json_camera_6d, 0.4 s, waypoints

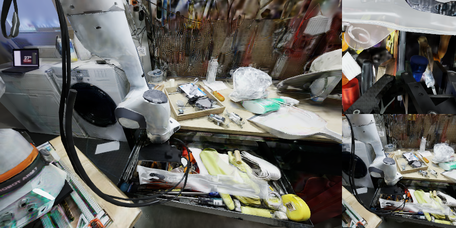R -45 208 580, 0 76 65, -100 -5 6, 36. Camera 372, -2 -80 -60
{"arm": {"position": [-0.045, 0.208, 0.580], "rotation": [-0.075, 0.645, -0.761, -0.997, -0.046, 0.059], "gripper": 0.036}}

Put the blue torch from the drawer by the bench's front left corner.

{"arm": {"position": [-0.038, 0.210, 0.585], "rotation": [-0.073, 0.650, -0.756, -0.997, -0.032, 0.069], "gripper": 0.036}}
